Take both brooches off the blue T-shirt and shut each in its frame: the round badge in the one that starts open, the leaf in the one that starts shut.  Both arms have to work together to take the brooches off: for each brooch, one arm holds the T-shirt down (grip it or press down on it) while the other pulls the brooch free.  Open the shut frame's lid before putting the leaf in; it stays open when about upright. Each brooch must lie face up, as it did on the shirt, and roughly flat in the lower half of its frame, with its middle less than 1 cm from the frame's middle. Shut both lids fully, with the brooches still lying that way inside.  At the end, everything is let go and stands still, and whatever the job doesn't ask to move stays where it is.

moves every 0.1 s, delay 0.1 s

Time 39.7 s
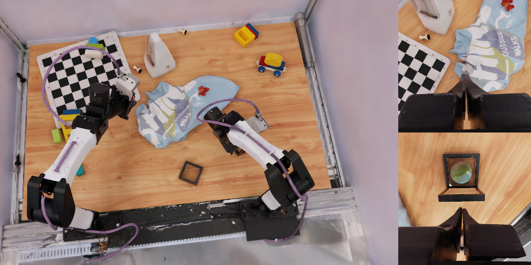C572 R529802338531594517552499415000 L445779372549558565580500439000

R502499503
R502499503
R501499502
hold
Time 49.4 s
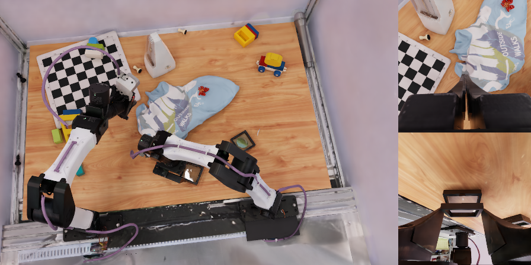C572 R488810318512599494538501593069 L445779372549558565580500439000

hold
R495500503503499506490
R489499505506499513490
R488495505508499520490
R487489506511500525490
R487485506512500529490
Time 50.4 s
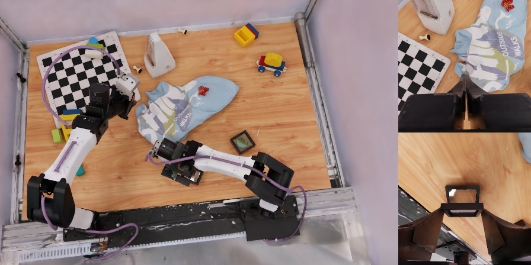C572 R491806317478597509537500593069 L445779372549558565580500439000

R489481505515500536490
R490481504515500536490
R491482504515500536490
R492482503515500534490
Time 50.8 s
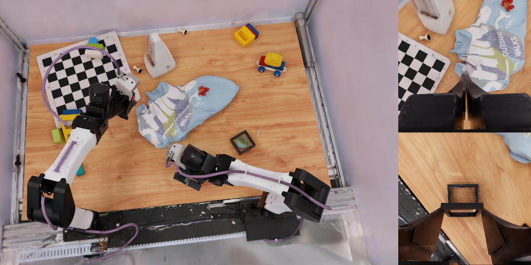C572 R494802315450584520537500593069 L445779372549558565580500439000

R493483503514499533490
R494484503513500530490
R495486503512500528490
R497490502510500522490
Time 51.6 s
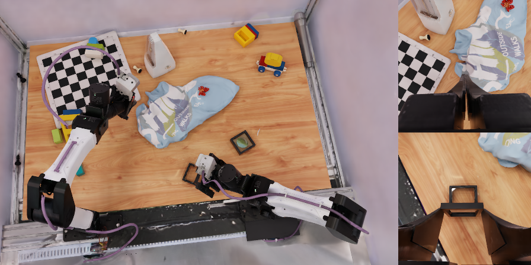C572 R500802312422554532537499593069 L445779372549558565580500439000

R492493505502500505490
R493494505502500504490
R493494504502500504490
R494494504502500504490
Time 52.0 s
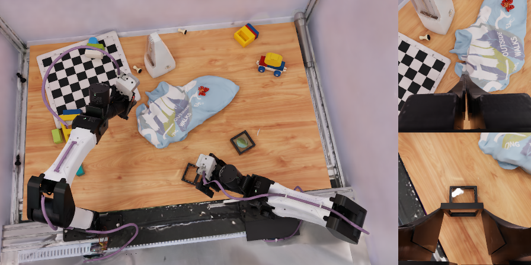C572 R499802312421552532537499593069 L445779372549558565580500439000

R495495503502500503490
R497498503
R498499501
hold
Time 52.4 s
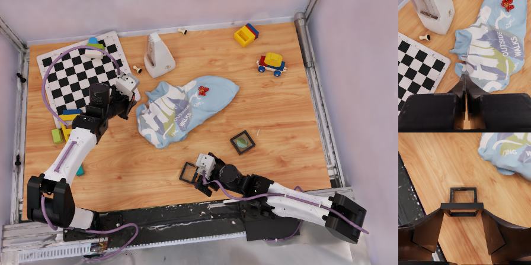C572 R498800313419549532537499593068 L445779372549558565580500439000

hold
R502501500
hold
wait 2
R502501500
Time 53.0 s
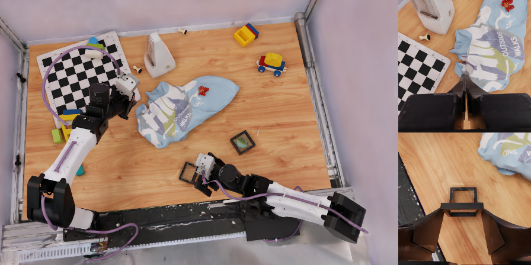C572 R497800313419549532537499593068 L445779372549558565580500439000

R502502500
R502503500
R501503499
R501502499500500499519
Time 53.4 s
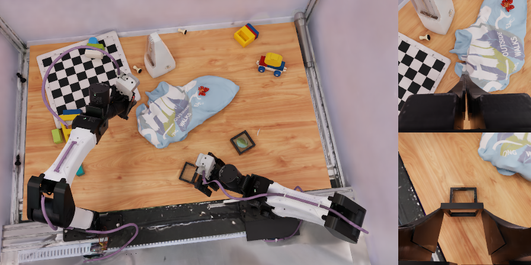C572 R497800313419549532537499593068 L445779372549558565580500439000

R501502500500500499519
R500493499498499495516
R500484499496499491500
R498469501494496484500
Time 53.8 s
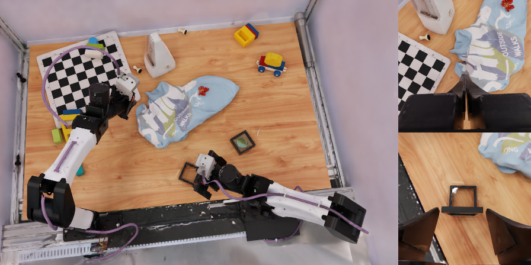C572 R498801313420551532537499593086 L445779372549558565580500439000

R495454506493494480500
R498465524493492478500
R506484539492492476500
R513501559491494474500
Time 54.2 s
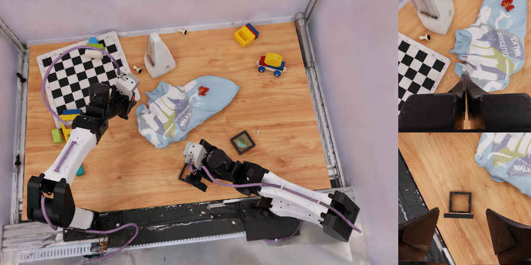C572 R495787319428564528535498594086 L445779372549558565580500439000

R513502569491495474500
R508494577492495477500
R506492580492495478500
R508496579491495478474 L506503503501498500500
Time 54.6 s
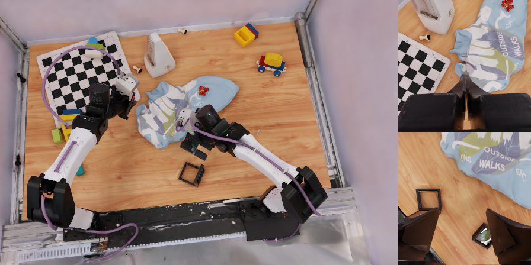C572 R498789344449583523537498593086 L445779372549558565580500439000

R510500576489496477474 L512505506501495500500
R513505571488497477481 L533518505500494501500
R515507568487498476500 L551532502498494501500
R516508554488499479500 L561544497495496502500
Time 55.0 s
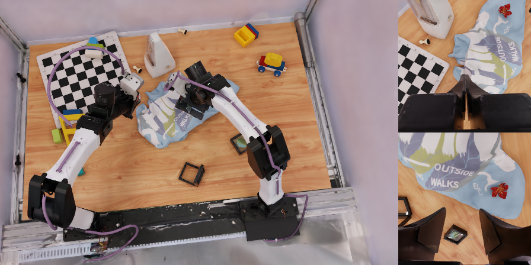C572 R497789374465592516536497593061 L451779373549556567580502440000

R517508541489500481500 L559548494494497503500
R518506518491500486500 L540542495495496502500
R516501505494500491500 L527533498498497501500
R516499493495500494500 L513524501500497500500
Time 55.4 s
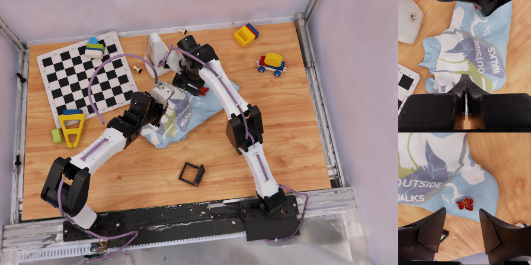C572 R497793392478597512537497593061 L471792369550562561578500437000

R512496492497500496500 L504523501501497500500
R508495496 L498527498500497501500
R507495497 L495532494498497501500
R506495497 L494536492497498502500
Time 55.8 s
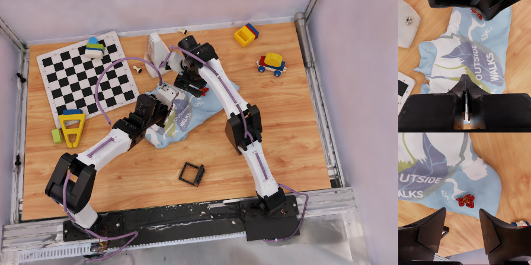C572 R498793391481598509537499593061 L473795370550559564578501438000

R506495497 L494536491497498502500
R506495497 L493534490496498502500
R504494499 L492532489495498503500
R502495500 L493526491496498503500
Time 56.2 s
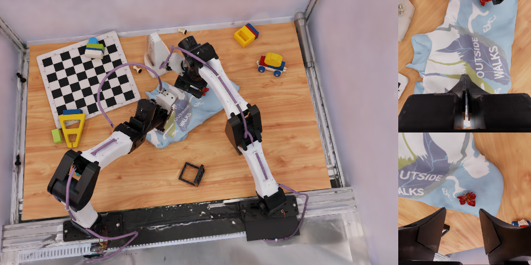C572 R499793390482598507536500593061 L472802369549560563578501438000

R501495501 L494521492496498502500
R499494502 L495519493497498502500
R498494502 L495518493497498502500
R498495502 L495518493496498502500
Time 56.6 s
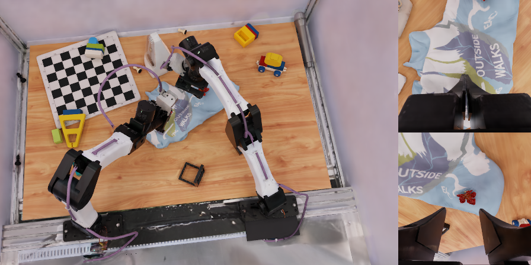C572 R500793390483598507537500593061 L472803368549560563579501438000

R499497501 L495518493496498502500
L495517493496499502500
L496513494497499502500
L496511494497499502500
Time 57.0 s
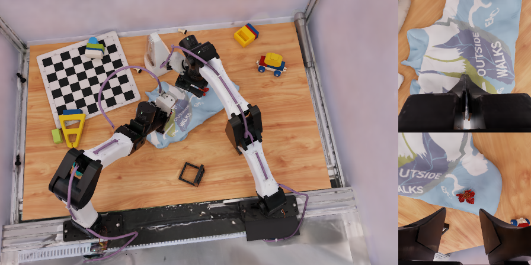C572 R500792390482598508537499593061 L472805368549560563579500439000

L496510495497500503500
L497510494496500503500
L497510494496500503500
L497510494496500503500
L497509494496500502500
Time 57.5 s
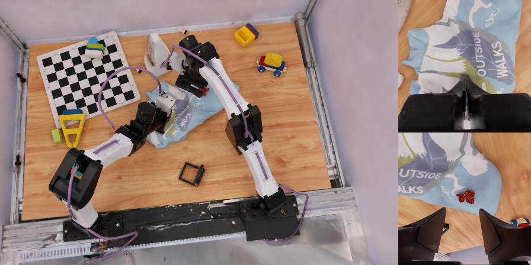C572 R500792390482598508537499593061 L472805368548560564579500439000

L497509495496501502500
L497509495496501502500
L496509495496500502500
L497508495497500502500
L497508495497500502500
L497508495497500502500
L497508495497500502500
L497508496497500502500
L497507496497500502500
L497508496497500502500
L497508496497500502500
L497507496497500502500
L497507496497500502500
L497507496497500502500
R499505502 L497508496497500502500
R498509505500500501500 L497507496497500502500
R498515505 L497507496497500502500
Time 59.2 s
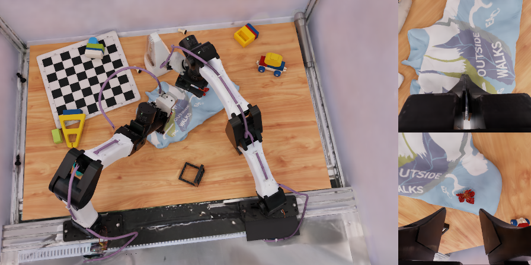C572 R500792390482598508537499593061 L472805368548560564580501439000

R499519506499501501500 L497507496497500502500
R500523505498501501500 L497507496497500502500
R500522506498501501500 L497507496497500502500
R500521503497501501500 L497507496497500502500
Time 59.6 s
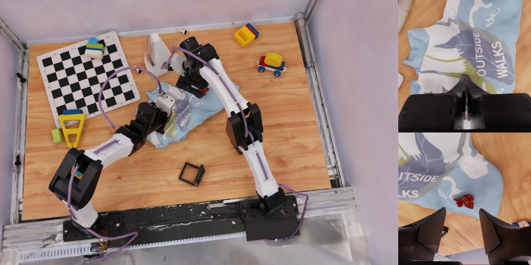C572 R501797391483598508537499593061 L472805368548560564580501439000

R500520501496501501500 L497507496497500502500
R499518499496500500500 L497507496497500502500
R498515498496500501500 L497507496497500502500
R497514498496500501500 L497507496497500502500
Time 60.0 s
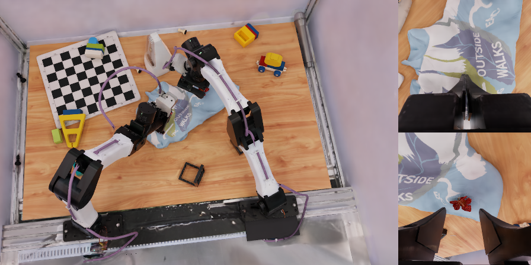C572 R502799392483598508538499592061 L472805368548560564580501439000

R497514497496500500500 L497507496497500502500
R497513498496500501500 L497507496497500502500
R497513497496500501500 L497507496497500502500
R497513498496500501500 L497508496497500502500
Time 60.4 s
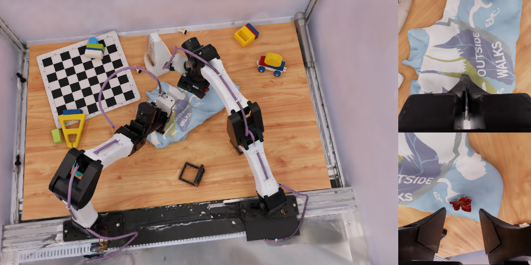C572 R502799392483598508538500592061 L472805368548560564580501439000

R498513498497500500500 L497508496497500502500
R499512499 L497507496497500502500
R500507499 L497507496497500502500
R500502499 L497507496497500502500
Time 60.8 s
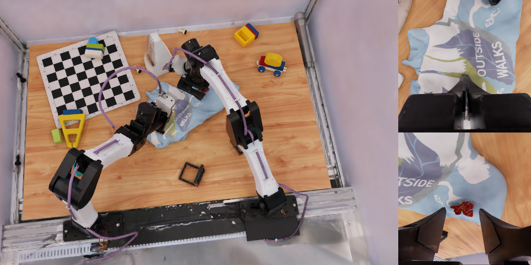C572 R501801392482598505538502592061 L472805368548560564580501439000

L497508496497500502500
L497507496497500502500
L497507496497500502500
L497507496497500502500
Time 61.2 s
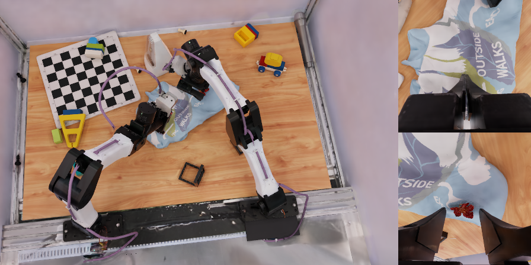C572 R501802392482598505538503592061 L472805368548560564580501439000

L497508496497500502500
R500498500 L497507496497500502500
R500497501 L497508496497500502500
R500497501500500500465 L497508496497500502500
R500497501501500500465 L497508496497500502500
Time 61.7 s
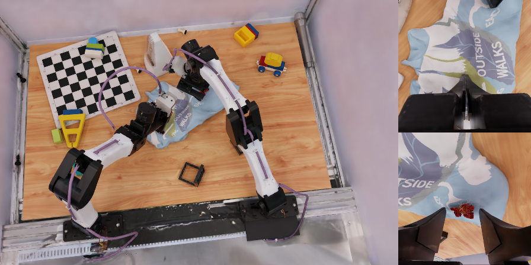C572 R501803391482598504538503592056 L472805368548560564580501439000

R500497501501500500475 L497508496497500502500
R500497500500500500486 L497507496497500502500
R500497501500500500486 L497507496497500502500
R500497500500500500486 L497507496497500502500
R500494501 L497507496497500502500
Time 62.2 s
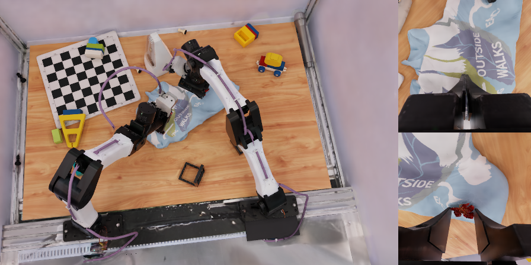C572 R501803391482598504538503592040 L472805368548560564580501439000

R499492501 L497507496497500502500
R499486501 L497507496497500502500
R500481501501500501490 L497507496497500502500
R500478500503500501490 L501499500500500500500
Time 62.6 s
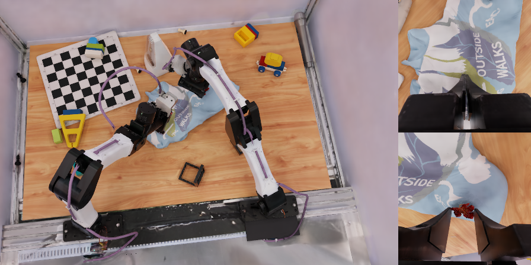C572 R501801391483598504538503592040 L472805368548560564580501439000

R502483497501500501490 L505490505502500497500
R503484495501500501490 L511472513507500494500
R502478497503500502490 L518455521510500491500
R501475499505501502490 L519437522512501489500
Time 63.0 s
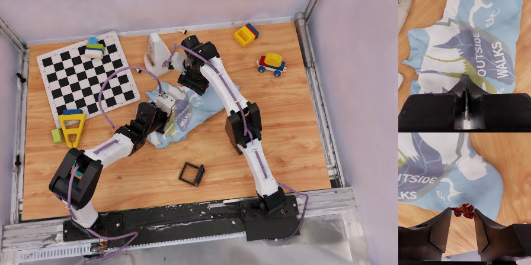C572 R501797392481598506538502593040 L472805368548560564580500440000

R501472499505501503490 L521418524515502488500
R498475492503502502490 L511412519516504487500
R496479486500502500490 L501408513518505487500
R490483470500503501490 L476412503518506488500
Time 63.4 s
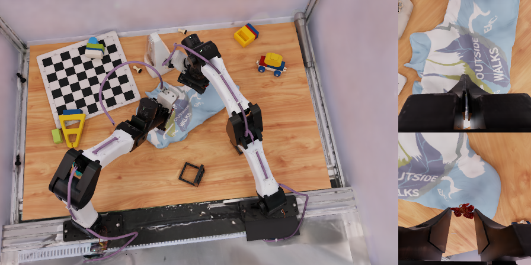C572 R501793392480598508539500592040 L473800369549562562579499439000

R485486457501503501490 L454419497518506489500
R481486441502502501490 L436433482513504495540
R475480439506501503490 L431444470507504501540
R476484440507502504490 L441450458502505506540
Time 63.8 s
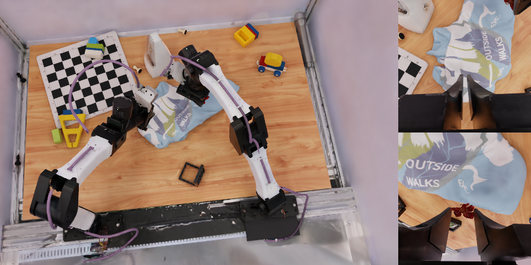C572 R500793377483599502540505591040 L456788365550559564580497440022

R482491440505503502490 L448457450497505509540
R485497441504504501490 L459466451495505509540
R485499441504505501490 L466472457494504508531
R486501439504505501490 L479470473499504504509
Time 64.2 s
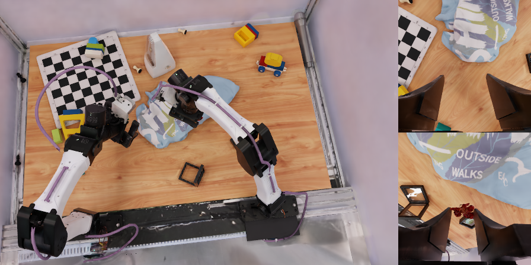C572 R495790356482598503540505592040 L438783348543571555581498441080

R487500437503505500490 L487466486504503501500
R488500438503504499490 L496464499509503498500
R488501439502504497490 L501462509513503496500
R490505444501502495490 L504461516516503495500
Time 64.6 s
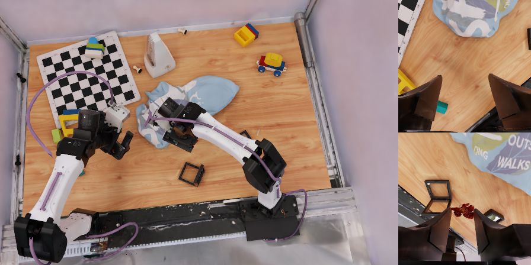C572 R491790335484599502539504592040 L432785338538581544581494441086

R492506449500501494490 L506461520517503495500
R495515465500501494490 L506460521518503495500
R499523478501500494490 L506460522519502495500
R505526489501501494490 L506463521518502495500
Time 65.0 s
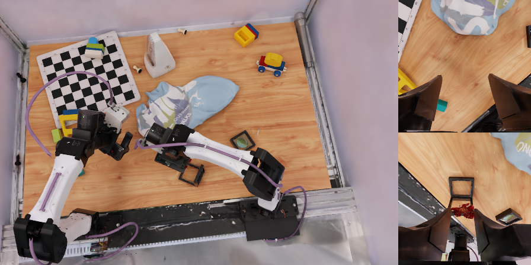C572 R486791319487599501537504593040 L432783338539581545580494440086

R507527496501501494490 L505474517514501496500
R505521498501500496490 L504486513508501498500
R504516499502500496490 L502496509504500499500
R503512500502500497490 L500500505
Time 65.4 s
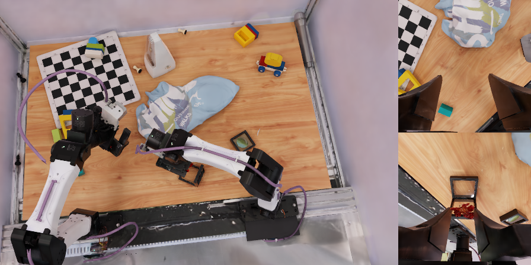C572 R487796318490599500538504592040 L433775342543572554579499439086

R503510500502500497490 L500502503
R503510499502500497490 L499504501
R504511499502500497490 L499505499
R503509499502500497490 L499505499
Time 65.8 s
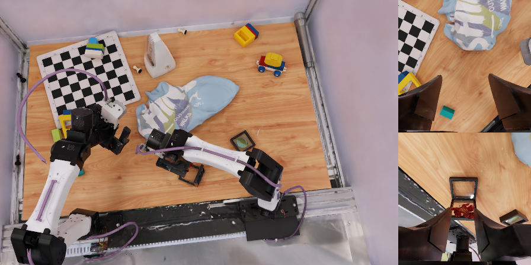C572 R487796318490599500538504592040 L434774343543571556579500439086

R502507499 L499504498
R500503500 L499504498
L499503498
L499503498
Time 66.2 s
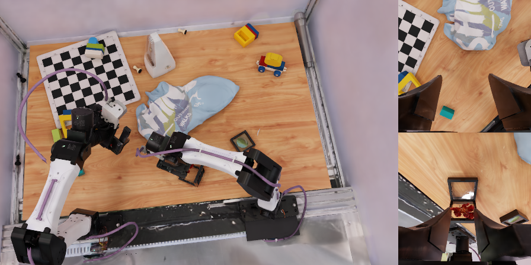C572 R488799317492600502538501593040 L434775343543571556579500439086

L499503498
L499503498
R495505502501500504490 L499503498
R489511504503501509490 L499503498
R490520503504501511490 L499503498
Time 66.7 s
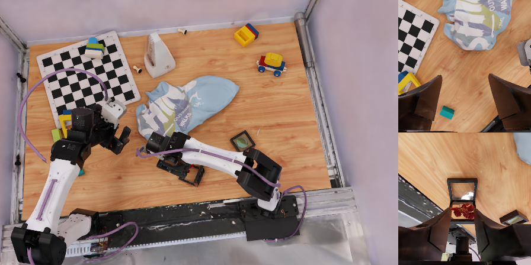C572 R488800318492600502538501592040 L434775343543571556579500439086

R491522502505502513490 L499503498
R494519501505502513490 L499503498
R494514500505502513490 L500502498
R493508501504501510490
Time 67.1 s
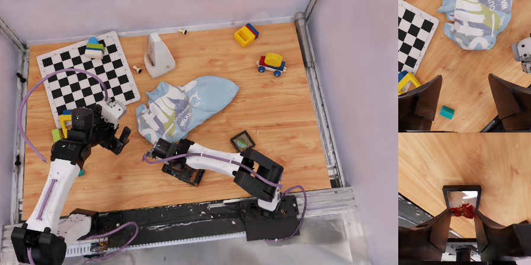C572 R491811316489599504540501592040 L434775343543571555579500439086

R494505501503500507490
R495502502502500505490
R498501501502500504490
R498498501501500503490
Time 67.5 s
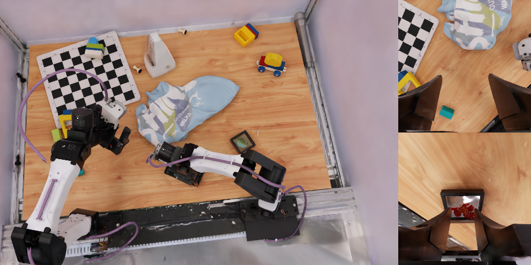C572 R491815315485599505540501592040 L434775343543571555579500439086

R497496502501500503490
R496494502501500503490
R496494502501500503490
R496494502501500503490
R496494502501500503490
R496494502501500503490
R496494502501500503490
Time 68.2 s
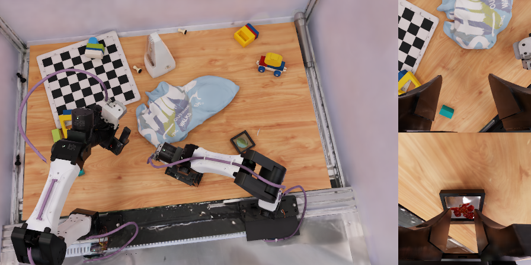C572 R492816315485599505540501592040 L433775343542572555579500439086

R497495501
R498497501
hold
hold
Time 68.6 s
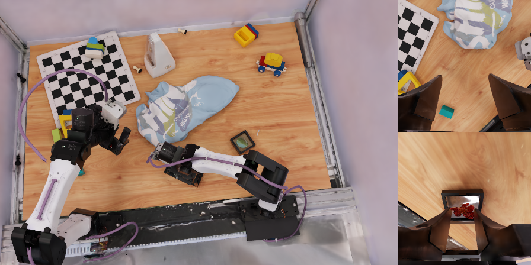C572 R491814316483598506540501592040 L433775343542572555579500439086

hold
R500501500500500500515
R500501500500500500515
R500501500500500500513
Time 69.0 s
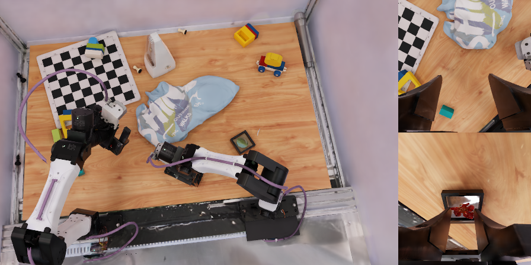C572 R491814316483598506540501592047 L433775343542572555579500439086

hold
hold
hold
hold
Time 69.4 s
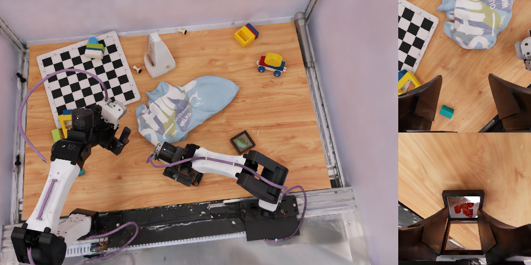C572 R490814316482598506540501592054 L433775343542572555579500439086

R501498499
R501495499
R501487500
R500479500
R499461500
R495445502
R499441500501500502460
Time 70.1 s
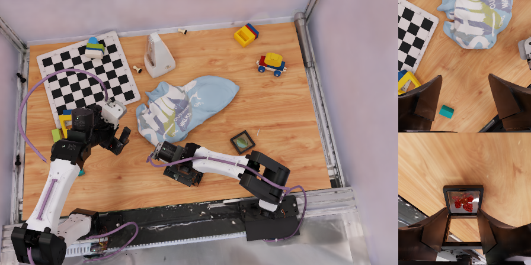C572 R491810316483598506540501592054 L433775343542572555579500439086

R508447497501500502460
R526464489503500506460
R536475484504500510484
R538489483505500512491
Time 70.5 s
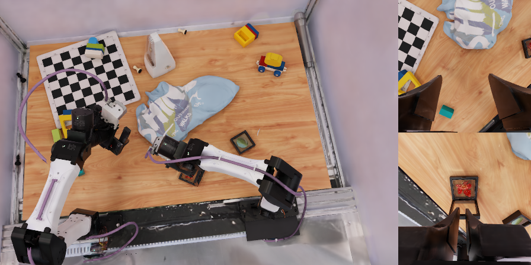C572 R490796316477597509540501592009 L433775343542572555579500439086

R533499485505500512500
R516514492504500509500
R506527496502500504500
R501528498500500500500
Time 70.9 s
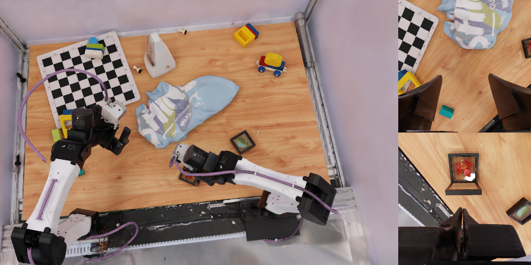C572 R504794310466593513540501592000 L433775343542572555579500439086

R501524498500500498500
R499514499
R498509499
R497505501
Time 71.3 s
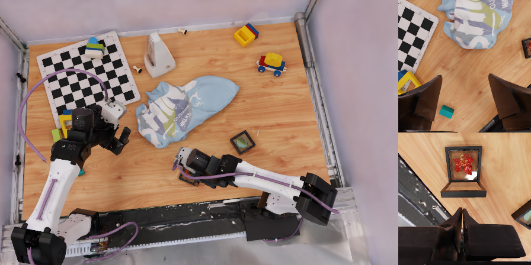C572 R506800309467594513540502592000 L433775343542572555579500439086

R497505501
R498505500
R499505500
R499505500
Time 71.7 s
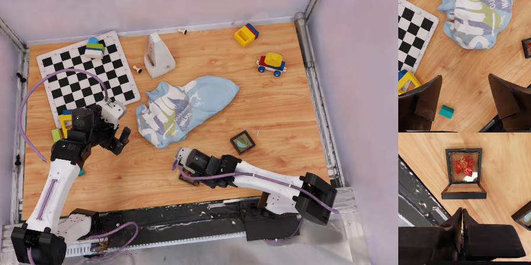C572 R505801309467593513540501592000 L433775343542572555579500439086

R500503500
hold
hold
hold
